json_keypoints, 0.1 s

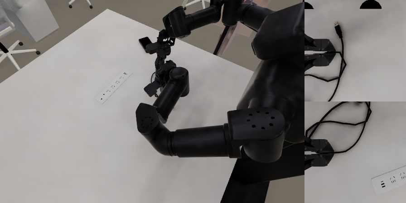R 522 -131 25, 5 16 -99, 95 -32 0, 4. L 382 14 16, -7 -16 -98, 94 -35 -1, 5. Camera 154 498 821, 29 -43 -86, -83 -55 0
{"right": {"points": [515.7, -149.6, 143.4, 510.7, -127.0, 25.0, 533.9, -134.8, 25.0]}, "left": {"points": [390.1, 33.2, 133.8, 393.7, 9.5, 15.6, 370.4, 18.1, 15.8]}}

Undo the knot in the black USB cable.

{"right": {"points": [520.1, -164.8, 147.2, 520.9, -141.7, 29.0, 538.6, -151.1, 29.0]}, "left": {"points": [390.2, 37.8, 135.9, 391.5, 14.8, 17.7, 373.1, 22.6, 17.7]}}
